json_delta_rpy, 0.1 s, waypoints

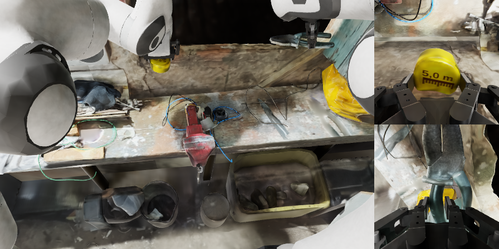R 643 -443 286, 1 -39 -92, 96 -26 12, 26. L 665 66 210, 32 5 -95, -6 100 3, 69. Camera -6 0 799, 54 -3 -84, -5 -100 0

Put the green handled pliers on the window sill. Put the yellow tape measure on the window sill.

{"right": {"position": {"x": 50.2, "y": -1.1, "z": -17.9}, "rotation": {"roll": 1.5, "pitch": 0.5, "yaw": 4.0}, "grip": 0.00}, "left": {"position": {"x": 37.1, "y": -41.1, "z": 6.1}, "rotation": {"roll": -1.4, "pitch": 0.9, "yaw": 0.7}, "grip": 0.34}}
